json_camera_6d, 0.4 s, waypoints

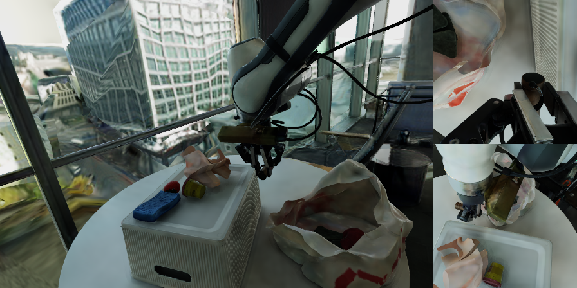R 135 77 655, 23 86 45, -85 -4 52, 26. Camera 498, -11 -93 -34
{"arm": {"position": [0.135, 0.077, 0.655], "rotation": [-0.464, 0.505, -0.728, -0.855, -0.039, 0.518], "gripper": 0.026}}

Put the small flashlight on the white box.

{"arm": {"position": [0.056, 0.081, 0.592], "rotation": [-0.410, 0.502, -0.761, -0.893, -0.053, 0.447], "gripper": 0.000}}
